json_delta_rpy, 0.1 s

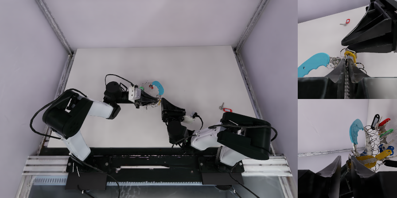R 257 -55 162, 100 1 -6, -6 8 -100, 11. L 269 -6 166, -4 -100 4, -97 3 -23, 2. Camera -115 -1 853, 49 3 -87, 0 -100 -3

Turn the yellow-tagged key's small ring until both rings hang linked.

{"right": {"position": {"x": -0.2, "y": -0.1, "z": 0.3}, "rotation": {"roll": -0.1, "pitch": 0.2, "yaw": 0.0}, "grip": 0.20}, "left": {"position": {"x": 0.5, "y": 0.1, "z": 0.1}, "rotation": {"roll": 0.1, "pitch": 0.0, "yaw": -0.1}, "grip": 0.00}}
